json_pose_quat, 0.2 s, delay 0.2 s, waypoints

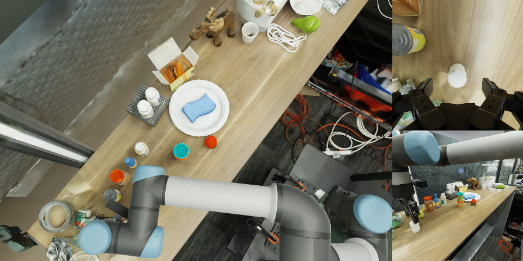R 605 532 79, 0 0 -100, -98 -17 0, 76. Camera 474 315 1146, 13 -17 -98, -79 -62 0
{"arm": {"position": [0.605, 0.532, 0.079], "rotation": [0.001, -0.766, 0.643, 0.000], "gripper": 0.076}}

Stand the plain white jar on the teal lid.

{"arm": {"position": [0.605, 0.532, 0.068], "rotation": [-0.002, -0.767, 0.642, 0.002]}}
